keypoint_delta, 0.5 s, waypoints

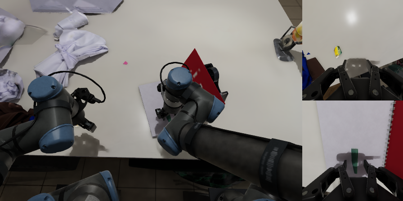R 85 707 288, 0 100 -1, 97 0 26, 54. L -281 660 223, 0 100 0, 89 0 -45, 60. Camera 744, 0 88 47, 100 0 0

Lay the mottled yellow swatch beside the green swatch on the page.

R528350555504500501496500499 L480508517506500500494500495
